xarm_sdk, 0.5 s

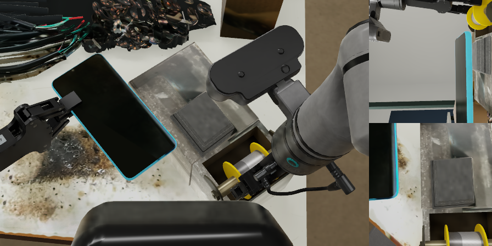R 224 -128 137, 13 8 -99, 55 -84 0, 58. L 304 104 178, 60 -80 0, 0 0 -100, 7. Camera 9 0 768, 41 -5 -91, -3 -100 4
right.set_servo_cartesian([224.5, -128.0, 137.3, 179.9, -8.9, 33.4])
right.set_gripper_position(765)
left.set_servo_cartesian([304.4, 104.0, 177.8, -90.0, 0.4, -142.9])
left.set_gripper_position(98)

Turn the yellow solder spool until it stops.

right.set_servo_cartesian([243.0, -114.1, 140.2, 179.8, 9.2, 33.3])
right.set_gripper_position(578)
left.set_servo_cartesian([304.3, 103.8, 177.9, -90.0, 0.4, -142.9])
left.set_gripper_position(0)
